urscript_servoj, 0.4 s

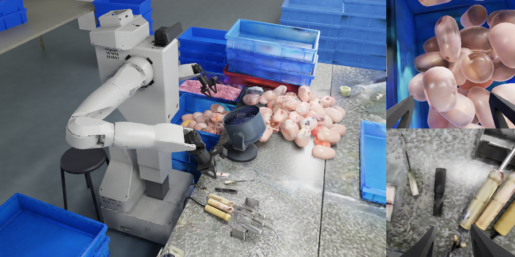R joints -54 -91 69 122 -104 -44 -25, 496 -389 128, 48 13 -87, 25 -97 0, 38. L joints -43 11 57 -112 -4 26 67, 185 605 -41, 64 -13 -75, -21 -98 -1, 81. Camera 805 -1510 1166, -28 78 -56, 94 34 0
servoj([-0.9426, -1.5835, 1.2008, 2.1292, -1.8203, -0.7748, -0.4342]) # right
rq_move(146) # right
servoj([-0.7489, 0.1889, 0.9906, -1.9567, -0.0734, 0.4539, 1.1737]) # left
rq_move(26) # left

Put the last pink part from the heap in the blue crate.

servoj([-0.9425, -1.5830, 1.2010, 2.1344, -1.8284, -0.7771, -0.4428]) # right
rq_move(144) # right
servoj([-0.7487, 0.1401, 1.0277, -2.0376, -0.0398, 0.4705, 1.2000]) # left
rq_move(22) # left
